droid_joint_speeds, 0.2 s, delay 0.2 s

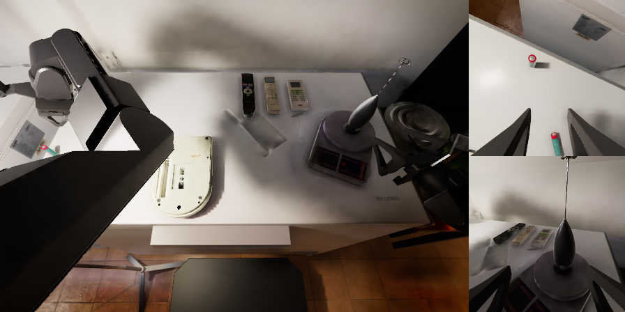R joints 2 71 44 -111 -64 -17 -29, 482 -330 155, 94 33 -9, 32 -95 -4, 83. L joints 54 3 48 58 -30 75 -54, 580 471 119, -6 50 -86, 92 37 15, 40. Torso joints 20. Base. Camera 219 22 530, 51 -1 -86, -1 -100 0

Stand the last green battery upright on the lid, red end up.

[0.00, 0.00, 0.00, 0.00, 0.00, 0.00, 0.00, 0.16, 0.21, -0.12, 0.41, -0.11, 0.00, -0.01, -0.59, 0.60, 0.000, 0.000, 0.000, 0.00]
